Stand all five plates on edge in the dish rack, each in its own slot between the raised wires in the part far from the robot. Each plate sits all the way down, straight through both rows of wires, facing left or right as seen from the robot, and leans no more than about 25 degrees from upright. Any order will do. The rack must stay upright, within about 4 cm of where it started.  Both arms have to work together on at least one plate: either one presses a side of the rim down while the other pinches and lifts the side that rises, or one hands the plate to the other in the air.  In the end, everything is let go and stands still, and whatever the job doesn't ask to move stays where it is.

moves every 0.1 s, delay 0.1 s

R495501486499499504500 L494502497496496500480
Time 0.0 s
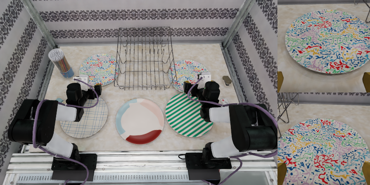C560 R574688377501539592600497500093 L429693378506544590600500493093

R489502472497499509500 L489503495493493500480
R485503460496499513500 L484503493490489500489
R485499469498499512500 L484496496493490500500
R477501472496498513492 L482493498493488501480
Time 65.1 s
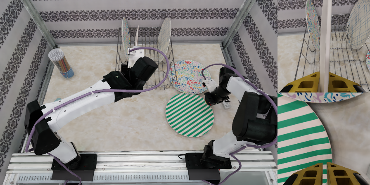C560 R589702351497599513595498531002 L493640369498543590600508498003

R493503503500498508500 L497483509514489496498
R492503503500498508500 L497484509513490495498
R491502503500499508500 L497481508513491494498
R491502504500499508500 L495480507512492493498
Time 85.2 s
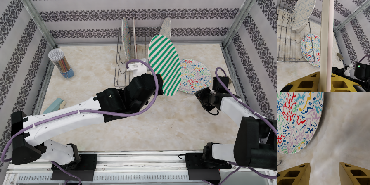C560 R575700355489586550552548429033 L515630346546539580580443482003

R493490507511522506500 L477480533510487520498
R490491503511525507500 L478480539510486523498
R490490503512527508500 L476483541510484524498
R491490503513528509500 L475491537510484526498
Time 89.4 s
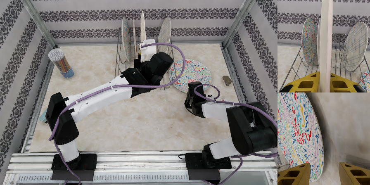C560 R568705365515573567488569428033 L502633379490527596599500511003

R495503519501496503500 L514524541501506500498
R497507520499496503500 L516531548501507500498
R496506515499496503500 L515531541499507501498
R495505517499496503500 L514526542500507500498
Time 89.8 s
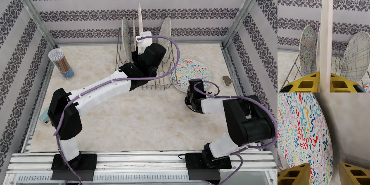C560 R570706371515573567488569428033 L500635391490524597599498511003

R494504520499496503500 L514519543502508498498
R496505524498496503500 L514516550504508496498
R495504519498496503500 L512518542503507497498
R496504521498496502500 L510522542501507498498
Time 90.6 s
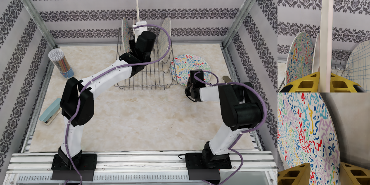C560 R573706386515572568488569429033 L497639414492521598599494509003

R493506504497496503500 L513521516499507500498
R495507516497497503500 L516516511500507499498
R498506531497497503500 L517515510500507499498
R499505535498497502500 L517515509500506499498
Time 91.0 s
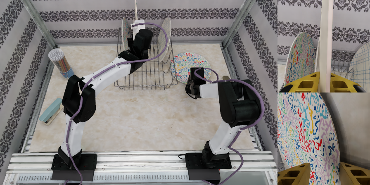C560 R573707389515573567488569428033 L496641416493521597599495509003

R500506535497497502500 L516515509500506499498
R500508534496496502500 L516517509500506499498
R499509532496496503500 L513517507499505500498
R500508533497497503500 L509513504499503501498
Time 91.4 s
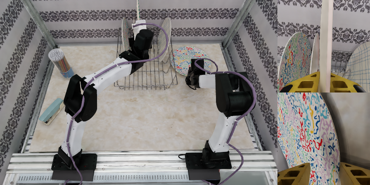C560 R576706404516572568488569429033 L499644418496521598600494505003

R499509534497497503500 L505503502
R498509532497497503500 L501496501
R499506534500497503500 L499493500
R500503534502497502500 L499495500
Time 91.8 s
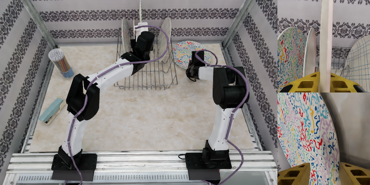C560 R578706414516571568488570430033 L500645418498522598600495503003

R498504527502497502500 L499498499
R497504525504497502500 L500513502498500502498
R498497530508497502500 L502528505496500503498
R497493529513497501500 L504542506494500505498
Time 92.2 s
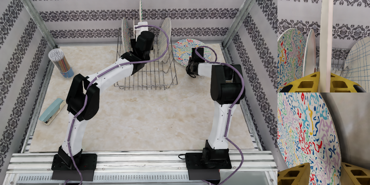C560 R579708420516572568488569429034 L501645419498521598600495503003

R497490527517497500500 L506555507491500506498
R496489525518497500500 L505550505492500506498
R496488522521497500486 L506547503492499502498
R495486519524497499486 L507544502493498499498
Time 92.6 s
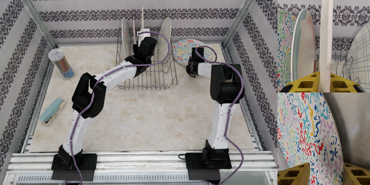C560 R580707422516570570489572431031 L503659421497527596600500503003

R495487517521498499492 L504533501495497498498
R495485511519498499486 L502533501494496498498
R495484507518498499486 L501532500494496498498
R494474501521499499486 L500525499495497498527
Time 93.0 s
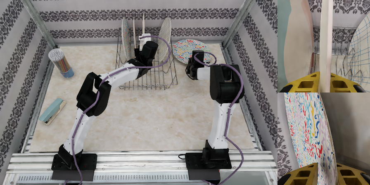C560 R580706424516558580490581443013 L504667422497531595600498504003

R492466497521499499489 L499522497496497500527
R492469496517499499492 L498519495496498501519
R495475491510499497495 L496519487495498502500
R494477490507499496500 L495518480494498503500
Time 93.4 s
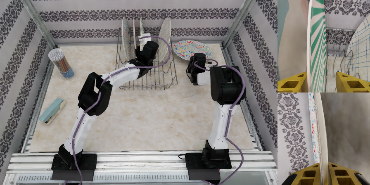C560 R580699423518543589491590458004 L505667423497529596600494505029

R494470492507499496500 L494518475493498504500
R494467494508499496500 L493512473493498504500
R493465498509498497496 L492500476495498503500
R492463500510498497496 L490494478496497502500
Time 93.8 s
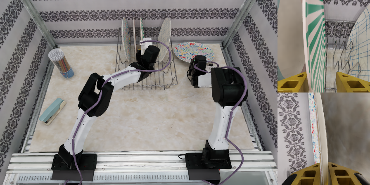C560 R581699420520543588494590457004 L506672419497532595600496504029

R491461501511498497496 L489496480496497502500
R491460501512498497496 L488502480495497503500
R491459501512498498496 L489506479495497504500
R490459503512498498496 L489507480495497504500
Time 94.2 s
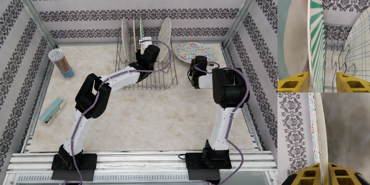C560 R582698418521543588496590457004 L506668417498531595600494504029

R490460505513498499496 L489506483495497504500
R489462506512498499496 L490505486495498503500
R489465506512498500496 L489505487495498503500
R489465506512498500496 L490506487495498503500
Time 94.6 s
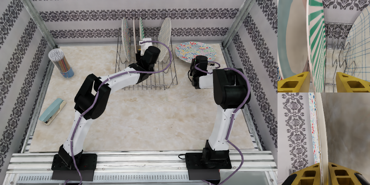C560 R582696417521542588498590457004 L506668415498531595600495504029

R489465506512498500496 L490507487495498503500
R489465506512498500496 L490508488495498503500
R490467506512498500496 L491507490496498503500
R494473506510498500496 L493507493496498503500
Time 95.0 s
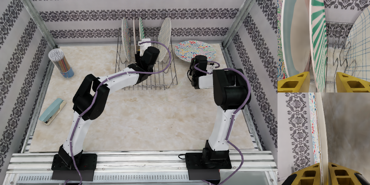C560 R580693417521540589498592460004 L504668414497532595600495505029

R499483505507499500496 L495508495496498504500
R501493503503500500496 L497508497497499503500
L498506498498500502500
R501502500 L499503500
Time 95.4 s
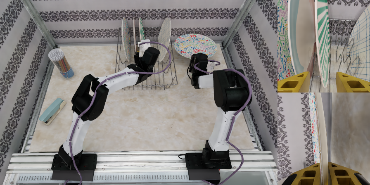C560 R579687419520533592499594467004 L503669412495535594600497506029

R501502500
R501502500
hold
hold
R501502500
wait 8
R502489492499500495496 L490496494499501500510
R505476485499500490496 L478493488499503500510
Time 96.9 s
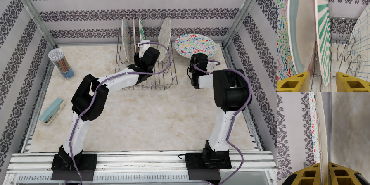C560 R579687419520533592499594467004 L503670412495535593600498506031

R508464478498501486496 L470488483498505500506
R509465481499502487496 L475483490500505498500
R508465480498502486496 L474481494502505497510
R507472476495502485496 L472486493501507497510
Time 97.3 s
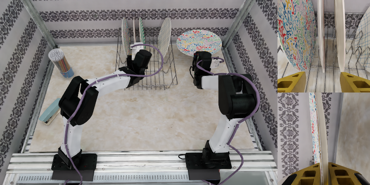C560 R581675415523528593509595470004 L493667406496538592600499504041

R506476471492502483496 L467492488500508499505
R504482475493502485496 L474490493500508499500
R500479475494501485496 L476487493502508498509
R497480474493500484496 L476488491503509498509
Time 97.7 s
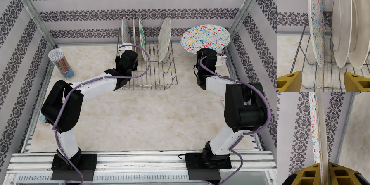C560 R583664408529525593521593469004 L481665402500540592600498500050

R495477470492500483496 L470491487502510498505
R496481475493500485496 L476490492502509498500
R495481474493500485496 L478489492504509498500
R493484472492499485496 L477491490504510499500
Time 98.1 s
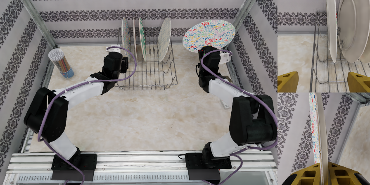C560 R582653401531521593534589468004 L470663397505540592600497496056

R490484468491499483496 L471495486503511499500
R491488474492499486496 L478492491504509499500
R489487474493499486496 L482490491505509499500
R488489472492498485496 L485492490505510499500
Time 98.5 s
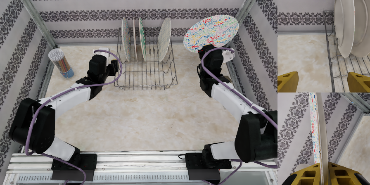C560 R579642393533517593547582468004 L458662392510538592599496490056

R484487468491497484496 L479496487504510499500
R487490473492498487496 L482494492504508499500
R486491474492498486496 L494493497504507499500
R483493474491498485496 L504494500504507500500
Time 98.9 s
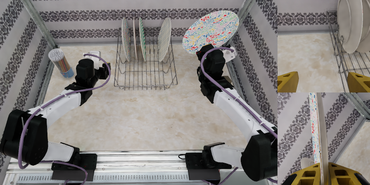C560 R574635386531515594557576469004 L450662388514538592599496487056

R478490471491497484496 L504497501503506500500
R483490476493497487496 L502498501503504500500
R483487477493498486496 L502495502503503500500
R481486477493498485496 L503494503503503500500
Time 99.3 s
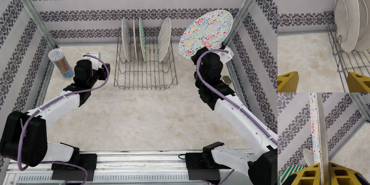C560 R566630377528516595568566469004 L450662388516537591599496484056

R473482474493496483496 L503494503503503499500
R481485478495497487496 L503495503503503499500
R481487480494498485496 L502495503502502499500
R478490481493499483496 L501497502
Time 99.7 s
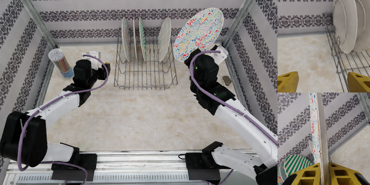C560 R558626371523515596577558472004 L450661388518536592598496482056

R472492481492497482496
R467496484490496480496
R466504489489497478496
R471509493489499479496
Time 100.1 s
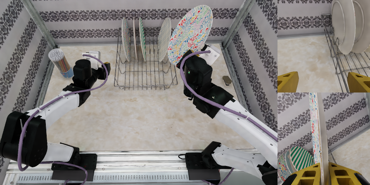C560 R547620366518515597585546477004 L451661388519535592598496481056

R469518498488499477496
R469520501488499476496
R473517502489499478496
R473521505489499479496
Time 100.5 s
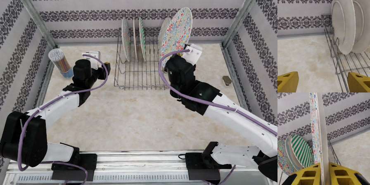C560 R535623366516520597593529478004 L451661388519535592598496481056

R478522507490500479496
R479522509490500480496
R482522507491500482496
R486519506492500484496
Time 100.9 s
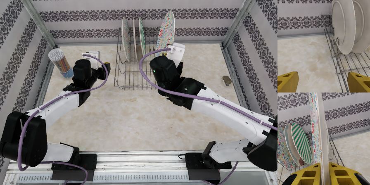C560 R525629369516526595597512480004 L451660388519535592598496481056

R490516505494500486496
R493514504494501487496
R494513503495501489496
R494511503495501490496
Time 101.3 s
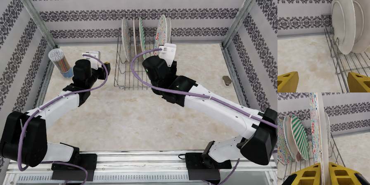C560 R523632371517528595598504481004 L451660388519535592598496481056

R494512503495501490496
R494512503495501490496
R494513503495501490496
R496512501496501491496
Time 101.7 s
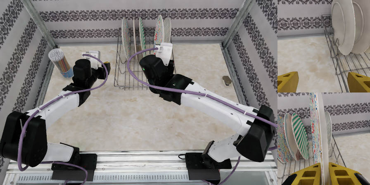C560 R521633372517528594598501482004 L451660388519534592598496481056

R498510499496501492496 L500502500
R499508499496502493496
R499508498497502493496 L500502500
R499508498497502493496
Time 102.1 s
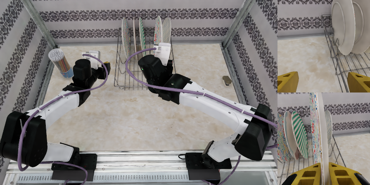C560 R520634373517529594598499482004 L451660388519534592598496481056

R500509498497502493496
R501508499497502494496
R503505499498502496496
R503502499499501497496
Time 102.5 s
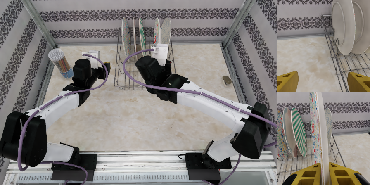C560 R520636373519530593598494482004 L451660388519534592598496481056

R502500499
hold
hold
hold
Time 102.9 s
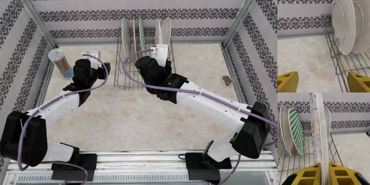C560 R520636373521530593598492481004 L451660388519535592598496481056

hold
R500500515502500502496
R500500530503500503496
R499501542505500504496
R498500551506499506496
R495498552507497508496
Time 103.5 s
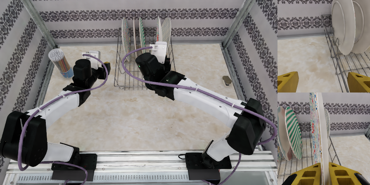C560 R521638379524529593597490478004 L451660388519535592598496481056

R491494552508495509496
R491493552508494510496
R493494552508494510496
R495495552508494509496
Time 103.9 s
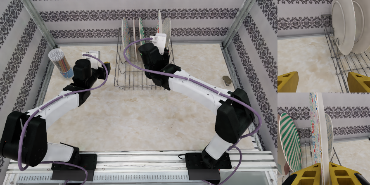C560 R522640395524526593597493477004 L451660388519535592598496481056

R498498552507494508496
R500500551506494507496
R502501551506493507496
R500498538505493506496
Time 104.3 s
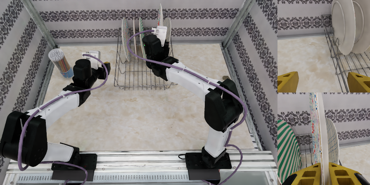C560 R524643408525525594597495476004 L451660388519535592598496481056

R496494524505493506496
R492489513505493506496
R491487510506494506496
R492488509506494506496
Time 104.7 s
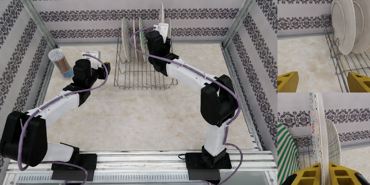C560 R526645414524525594597496476004 L451660388519535592598496481056

R493490509505494506496
R493492507504495505496
R496495506503496504496
R499496505503498503496
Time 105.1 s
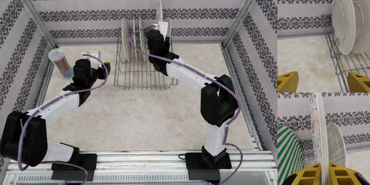C560 R524643415519523595598499480004 L451660388519535592598496481056

R498512506499499500496
R497528507496500498496
R495543508492500495496
R494550507491500494496
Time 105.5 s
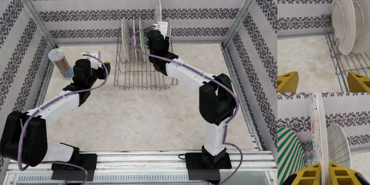C560 R523646417518523596598501482004 L451660388519535592598496481056

R497539505492501496496
R495535503494502499496
R493534502495503502496
R495526500496503502496
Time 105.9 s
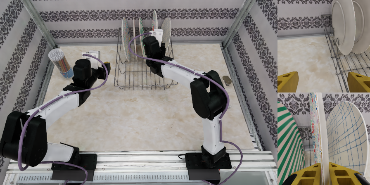C560 R521659420518530594598495482004 L451660388519535592598496481056

R495526499496504503496
R497528497495504502496
R498524496495504501526
R499518495496503500526
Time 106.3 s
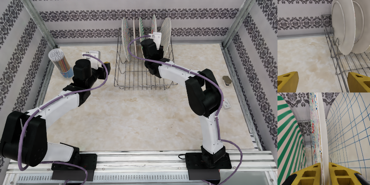C560 R520666422519532593598498481007 L451660388519535592598496481056

R498505480497503500526
R497502465496503498508
R496500451494502497500
R499498455495502496500
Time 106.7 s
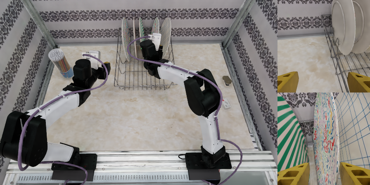C560 R518666420518532593598501481035 L451660388519535592598496481056

R507490455496503496536
R515492455495505495536
R518497452493505494519
R515499454493504494500
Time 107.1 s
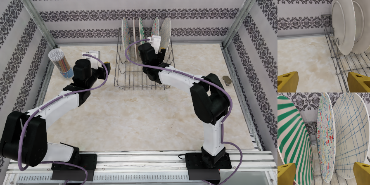C560 R516659410516530594598504482070 L451660388519535592598496481056

R514506462492504493500
R515512466491504492508
R516517468490504491508
R516518467490503491505
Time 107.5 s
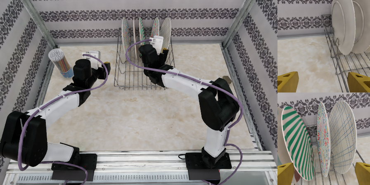C560 R517654403516529594598506481078 L451660388519535592598496481056

R515515468491503492500
R515514470491503492500
R515514472491503492500
R515516472491503491500
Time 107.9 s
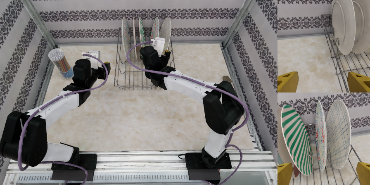C560 R518652400516529594598507481078 L451660388519535592598496481056

R514517472491503491500
R513518473491503491500
R513518476491503491500
R513519478491503491500
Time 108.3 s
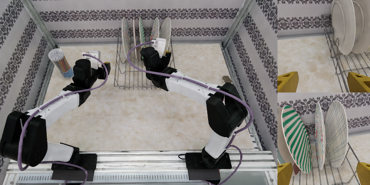C560 R519651398516529594598507481078 L451660388519535592598496481056

R513520479491503491500
R512520479491503491500
R513520480491503491500
R511517483492503492500
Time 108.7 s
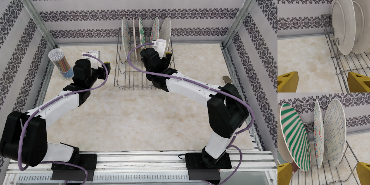C560 R520652396517530594598505481078 L451660388519535592598496481056

R509514488494502494500
R506512493495502495500
R504510495496501496500
R502506498497500497500
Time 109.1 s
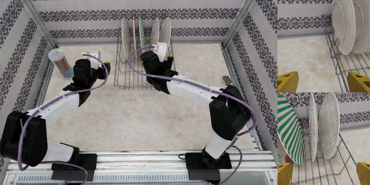C560 R522655393521534592598499478078 L451660388519535592598496481056

R500503499
hold
hold
hold
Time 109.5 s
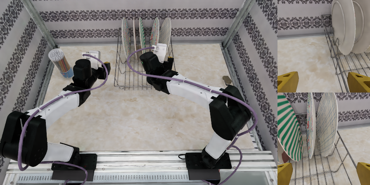C560 R522656392522535591597497478078 L451660388519535592598496481056

hold
hold
hold
hold
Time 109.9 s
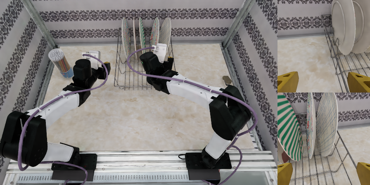C560 R522656392522535591597497478078 L451660388519535592598496481056

hold
hold
hold
hold
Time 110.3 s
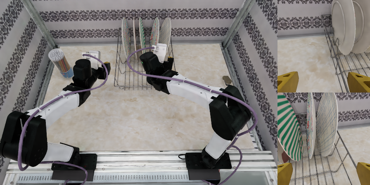C560 R522656392522535591597497478078 L451660388519535592598496481056

hold
hold
hold
hold
